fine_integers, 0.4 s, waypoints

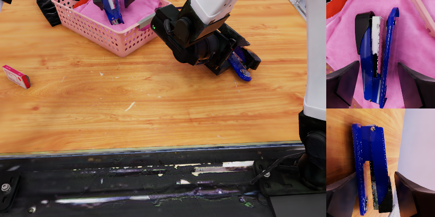R 334 -246 37, 64 -67 -38, 9 -42 90, 57. L 528 69 79, 69 19 -69, 24 -97 -2, 62. Camera -218 -27 437, 68 -4 -74, -6 -100 0
33357,-24626,3679,19455,5324,6377,5749,52790,6949,7852,-27699,-3310,-11710,6205

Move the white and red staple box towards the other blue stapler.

33177,-23133,3580,19686,5309,6357,5873,52611,6899,13279,-27738,-3735,-12953,6170
